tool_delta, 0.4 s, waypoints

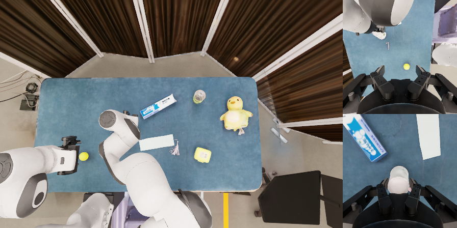R -239 966 62, 0 100 0, -7 0 -100, 58. L -392 731 -77, 2 100 0, -4 0 -100, 85. Camera 1048, 1 99 13, 100 -1 0

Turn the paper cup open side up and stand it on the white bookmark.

R499499516499500500500
